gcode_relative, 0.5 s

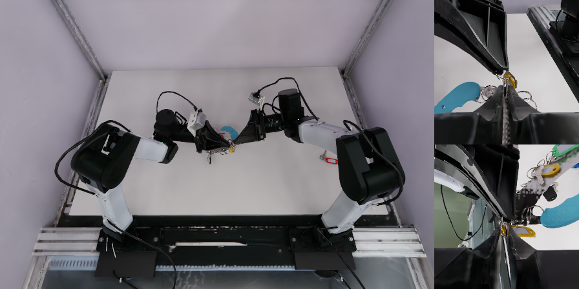R 289 -50 173, -4 98 -19, 47 -15 -87, 3. L 278 -5 167, -15 -99 4, -99 15 3, 2. Camera -115 -1 853, 49 3 -87, 0 -100 -3

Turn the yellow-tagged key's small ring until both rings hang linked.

T1 G91 G1 X-0.2 Y-1.8 Z-1.3 A2.0 B1.9 C-3.3 S0.0
T2 G91 G1 X0.0 Y0.0 Z0.0 A0.0 B0.0 C0.0 S0.0
